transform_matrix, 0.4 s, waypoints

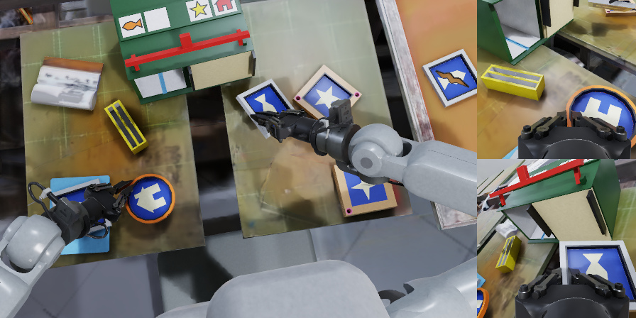R 459 -97 99, 53 63 -57, 42 -78 -47, 13. L 366 201 48, 46 -54 -71, -77 -64 -1, 9. Camera 112 5 1153, 24 -4 -97, -18 -98 0
right matrix: 0.735 0.420 0.532 0.459 -0.010 -0.778 0.628 -0.097 0.678 -0.467 -0.568 0.099; gripper: 0.013
left matrix: 0.446 -0.769 0.458 0.366 -0.547 -0.639 -0.540 0.201 0.708 -0.010 -0.706 0.048; gripper: 0.009

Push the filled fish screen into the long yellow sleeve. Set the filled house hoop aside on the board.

right matrix: 0.813 0.274 0.514 0.457 -0.271 -0.603 0.751 0.019 0.515 -0.750 -0.415 0.139; gripper: 0.000
left matrix: 0.453 -0.768 0.452 0.360 -0.541 -0.640 -0.546 0.177 0.709 0.003 -0.705 0.020; gripper: 0.000
